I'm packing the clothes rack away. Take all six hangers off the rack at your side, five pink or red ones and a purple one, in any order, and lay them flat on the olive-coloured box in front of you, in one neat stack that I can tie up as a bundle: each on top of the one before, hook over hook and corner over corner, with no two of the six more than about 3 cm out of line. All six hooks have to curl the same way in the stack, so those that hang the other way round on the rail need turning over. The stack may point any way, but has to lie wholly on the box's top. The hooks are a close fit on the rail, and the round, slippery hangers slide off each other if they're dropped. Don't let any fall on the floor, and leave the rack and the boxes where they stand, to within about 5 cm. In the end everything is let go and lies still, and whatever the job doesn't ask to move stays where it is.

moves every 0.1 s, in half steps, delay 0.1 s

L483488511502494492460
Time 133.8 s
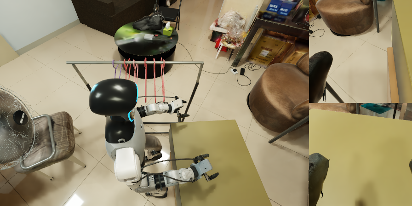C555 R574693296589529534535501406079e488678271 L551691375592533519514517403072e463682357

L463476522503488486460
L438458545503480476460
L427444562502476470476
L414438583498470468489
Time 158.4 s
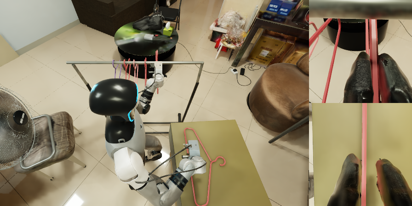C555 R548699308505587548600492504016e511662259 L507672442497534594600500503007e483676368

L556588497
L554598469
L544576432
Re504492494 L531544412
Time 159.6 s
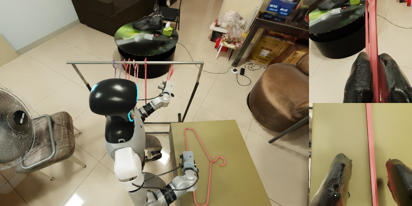C555 R545705304519565574598479494035e495668253 L522686418520524595592530473007e473682356

R509460481564518491500 L520486425539542526494
R511452477564520493500 L520490421541542522494
R515440477562524499500 L520492421547540515494
R521434477560526503500 L518494419549538513494
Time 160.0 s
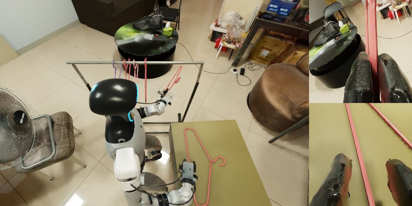C555 R548696300532530590594481473035e489670253 L525686403544505590575554461007e461681356

R529422478561528509500 L520496419551536509494
R535416480559530511500 L520496419553534509494
R543410488557530517500 L526492418554532507494
R550404495555532519500 L530490420556532507494
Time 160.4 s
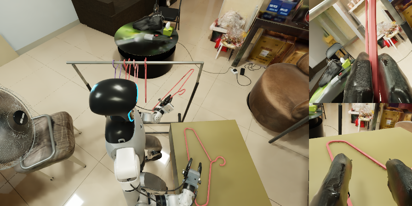C555 R555681297548502588588500452035e488672255 L529685390562481577564569466007e458681358

R556398505549534523500 L540484422558528505494
R561394515545534526500 L546478423560526503494
R564392531542534530500 L556468425562522503494
R566394538538534532500 L560460429562520503494
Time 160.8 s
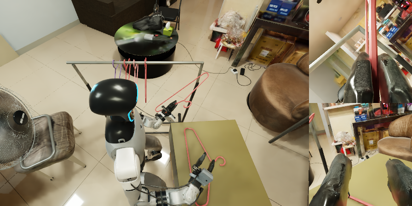C555 R568662300568489573573526437035e494672259 L538680377573458555559579482007e465681360

R563398555530534538500 L572450428564514501494
R561404563526536541500 L578442430564512499494
R550412577518536545500 L586434427564506499494
R545420584513536549500 L588430423564504497494
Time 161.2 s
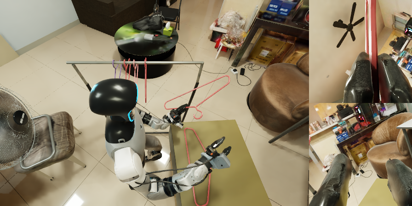C555 R580641312584495553548551429035e507667273 L553668364575440529561579508007e478679361

R531428586505536550500 L588428417564498497494
R519440591501536552500 L585432409562498495494
R504456580494536546500 L571444408556494497494
R494464574490534543500 L561454407550494497494
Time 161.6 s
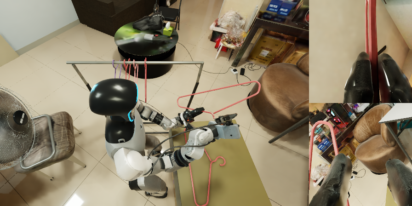C555 R582627327592514538522561424035e518656291 L566657350573432508564571531007e491676358

R485476555490530533500 L544468418540494498494
R482482543489528527500 L534476426532494498494
R483492527491520517500 L519488449522494501494
R487494521491514511500 L512490461516496499494
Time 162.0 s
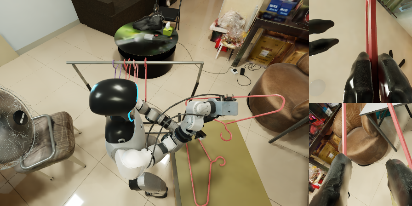C555 R580621335593530522500560420035e519645304 L573653336573431496563563546007e500671353

R493500510494508504500 L505492482508496498494
R494500508 L504490492
R494502506 L502490498
R494500508 L502488498
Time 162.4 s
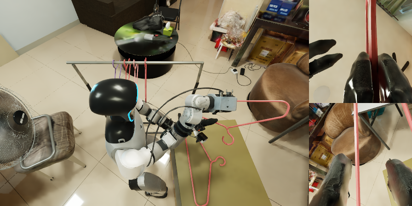C555 R579622335593533518495559419035e519642306 L573653335573432494561562549007e501671350

R494500508 L502488498
R496498508 L502488498
R496500506 L502492500
R498500504 L500496502
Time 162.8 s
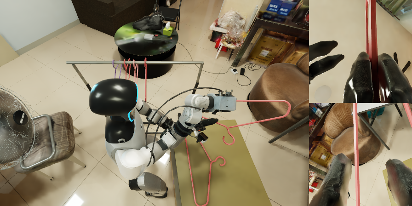C555 R579622336593533518495558419035e519642306 L574652334572431494562561549007e501670350

hold
hold
hold
R511508521496498498500
R520516537496496496500
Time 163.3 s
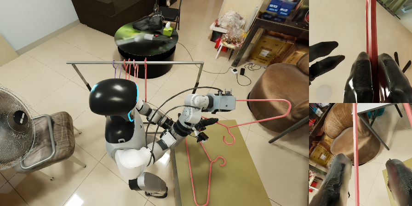C555 R580622338593532519497557418035e518642306 L574652334572431494562561549007e502670350

R522518537496496496500
R521518527
R521516521
R521516517
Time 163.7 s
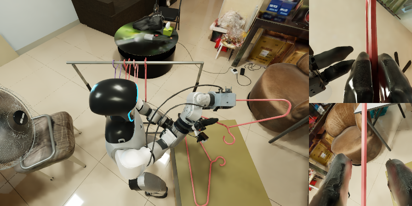C555 R584626343593531519498556417035e518641307 L574652334572431494562561549007e502670350

R515512511
R513508509500500500491
R511506509500500500491
R511506509500500500494
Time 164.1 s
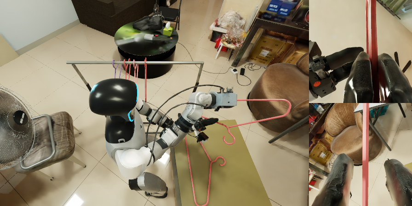C555 R586628345593532520499555417027e518640307 L574652334572431494562561549007e502670350

R510506505
R508504504500500500494
R508502504500500500495
R506500502502500498476
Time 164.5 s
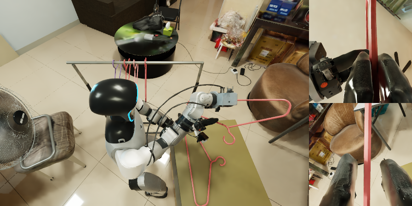C555 R587630346593532520499555416022e518640307 L574652334572431494562561549007e502670350

R506498500502502498478
R504496498502502498491
R504496498502502500494
R502494498500502498494
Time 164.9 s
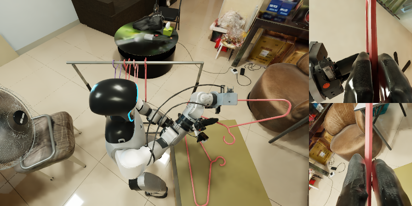C555 R587630346593532520498555417006e518639308 L574652334572431495562561549007e502670350

R502494498500500498494
R502494496
R502494496
R502494498
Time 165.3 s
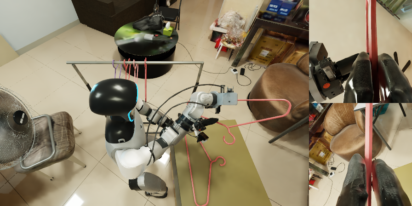C555 R587630346593532520499555417006e518639308 L574652334572431495562561549007e502670350

R502496498
R502496498
R502496498
R502496498 L500500498500500500516
R502496498 L500500500500500500516
L502502500500500502512
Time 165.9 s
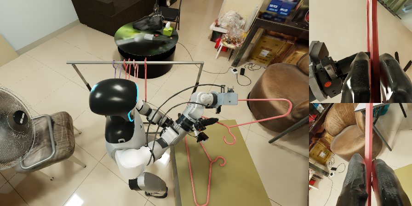C555 R588629345593530519499555417006e518639308 L573651334571430494563560549020e502670350

R496506504
R496506504
R496504504
R496504504
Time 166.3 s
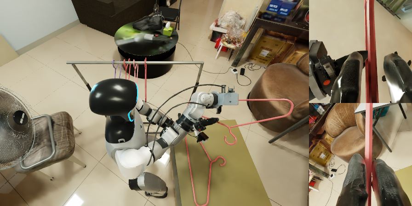C555 R588629346593531519499555417006e519639307 L574652334572431494562561549021e502670350

R498504502 L495512490
R498504502 L491524482
L487538479
L487542481
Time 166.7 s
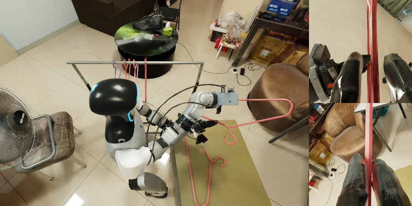C555 R587629346593531519499555417006e519639307 L572654331571430493564560548021e501671348

R510508505500496496494 L474536509494496498500
R523514509498494492494 L462526532486500495500
R533524512493486488494 L441514559475502489500
R540530508489482485494 L428506572465506486500
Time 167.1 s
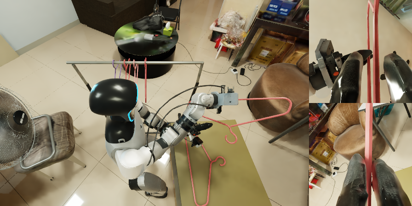C555 R591632348593528525507554416006e519640306 L564661336570429499564563543021e494675349

R538540506487474483494 L415500589457506480500
R534546502483470483494 L412500605451504481500
R520554497479464485494 L412494615445502479500
R510556493475460485494 L412492621443500479500
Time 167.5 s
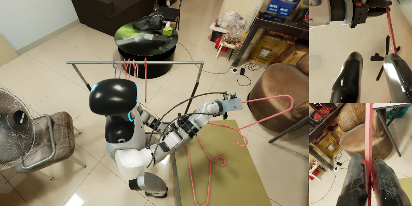C555 R596642347589523540527545415006e522644300 L548663354563425518571566525021e480680357

R495558486473456487494 L415492627441498479500
R487556483471454490494 L415494629439498477500
R475560475470452492494 L417496629439496477500
R463564476468450494494 L419498629437494475500
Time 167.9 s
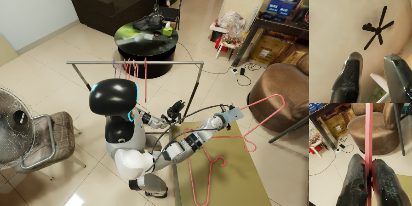C555 R594654342576528558551528419006e523649289 L534663376555430545578563503021e467680363

R454566468466452494494 L421500626439492475500
R448566469466450496494 L420506620439490475500e440492497
R442564465466452498494 L422508614441488475500e445494489
R442566457464454498494 L422512608441486475500
